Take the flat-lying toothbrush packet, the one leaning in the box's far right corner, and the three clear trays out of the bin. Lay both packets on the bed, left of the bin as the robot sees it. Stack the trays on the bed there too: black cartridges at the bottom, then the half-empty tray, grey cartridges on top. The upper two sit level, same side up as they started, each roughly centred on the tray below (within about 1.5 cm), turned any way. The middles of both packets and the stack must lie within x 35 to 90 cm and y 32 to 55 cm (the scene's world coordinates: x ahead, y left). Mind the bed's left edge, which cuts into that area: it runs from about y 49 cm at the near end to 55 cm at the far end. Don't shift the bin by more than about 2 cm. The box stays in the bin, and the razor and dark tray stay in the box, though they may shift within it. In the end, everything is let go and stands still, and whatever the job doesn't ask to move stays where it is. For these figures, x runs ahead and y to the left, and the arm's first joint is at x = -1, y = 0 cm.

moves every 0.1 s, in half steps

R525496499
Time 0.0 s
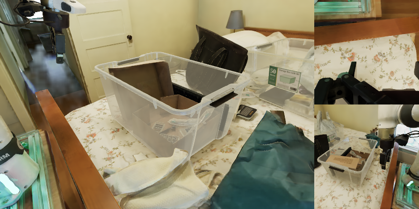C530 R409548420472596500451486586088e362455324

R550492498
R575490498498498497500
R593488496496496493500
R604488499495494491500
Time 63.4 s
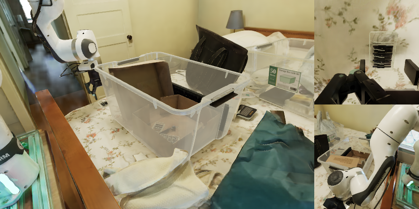C530 R420619481508599489584499554063e398475402

R517346474501492506500
R522334471505488509520
R523330468507484512520
R523332463506484515516
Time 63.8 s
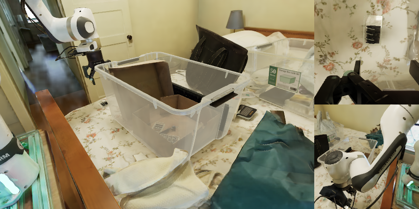C530 R424599480508599491582499558076e397464391

R523336463507482517507
R524340462507482517500
R529344462507482517500
R539350456509482516500
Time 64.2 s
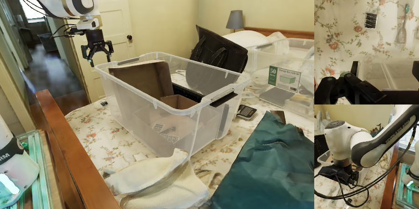C530 R430571474502600495576501565083e395455374

R548356455509482516500
R567372449510482517500
R585384443510482517500
R591418449509484516500
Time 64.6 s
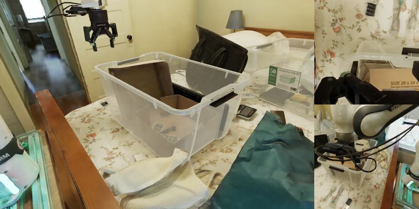C530 R441551465498600500570502571083e394451362

R589444457509486516500
R580466467506486515500
R577486473506486515500
R578498475505486513500
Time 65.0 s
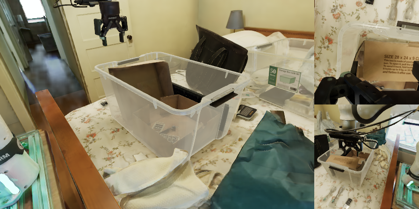C530 R454546457493600502566503575083e395450358

R581506476507486512500
R584518476508486514500
R584530476508486514500
R585538478508488514500
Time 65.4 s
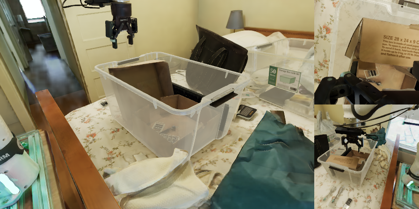C530 R465548449489599504561503579083e398450358

R581548480507488512500
R579556484507488512500
R577562485509488511500
R575570486510488508500
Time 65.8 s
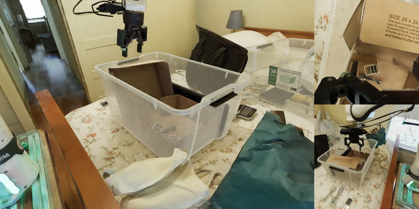C530 R474555442483598505557506582083e402452360

R575576489511488507500
R572580488511488507500
R567584488511488507500
R564588486511488507500
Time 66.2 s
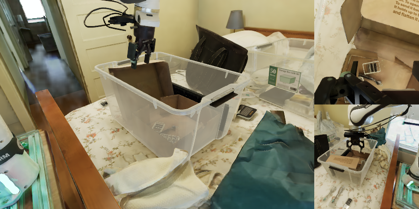C530 R481566437478597507551506586083e408454364

R564590486510490506500
R559594486510490506500
R557596487510490506500
R556596485510490506500
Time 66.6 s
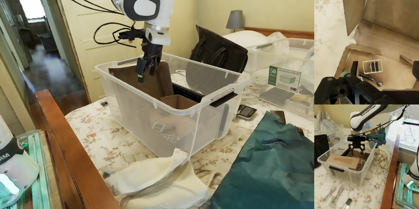C530 R486578431474596508547505588083e415457368

R555598486510490506500
R556600488510488506500
R555602491511488503500
R552604493511490503500
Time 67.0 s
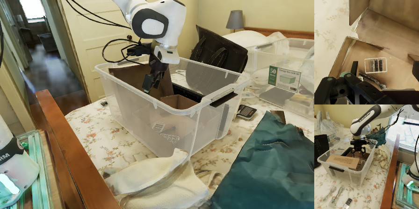C530 R490591426470595510541504591083e422462372

R548608495509490504500
R545608497509490504500
R540610502509492504500
R537612504508494502500
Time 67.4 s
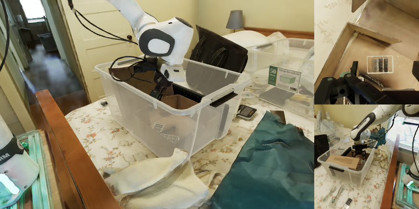C530 R492605423466593510537503593083e430468375

R534608506507496500500
R530586508506496499500
R524576514505498497500
R522564517505500497500
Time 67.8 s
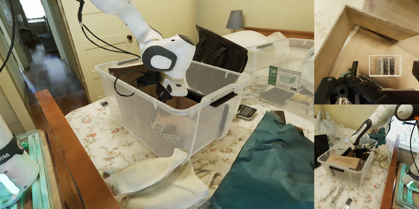C530 R493615421464593510535503594083e435474378

R518558519505500497500
R519554517505500497500
R520550514505500497500
R522544513504502495500
